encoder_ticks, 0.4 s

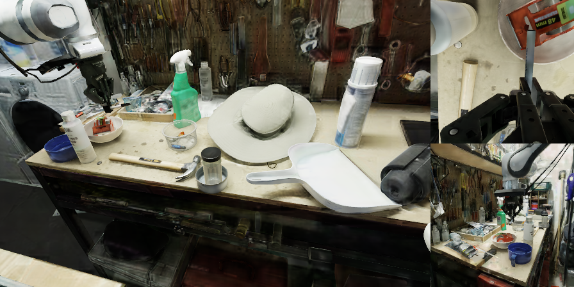R joints -38 0 32 -127 -6 128 79, 524 -68 135, -2 -6 -100, 99 14 -3, 8. Camera -53 -614 453, 79 26 -56, 27 -96 -6
1621,2051,2408,603,1978,3503,2947,8

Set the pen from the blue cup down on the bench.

1604,2109,2374,669,2032,3497,3105,0
